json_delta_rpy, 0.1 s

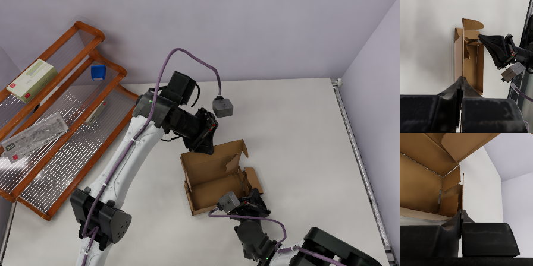R 304 -170 52, 97 -2 -23, 17 -61 77, 1. L 389 -40 184, -9 -75 -66, -90 -22 37, 2. Camera 58 13 918, 46 -3 -89, -4 -100 1

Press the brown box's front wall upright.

{"right": {"grip": 0.00}, "left": {"rotation": {"roll": 0.1, "pitch": -0.1, "yaw": 0.0}, "grip": 0.00}}
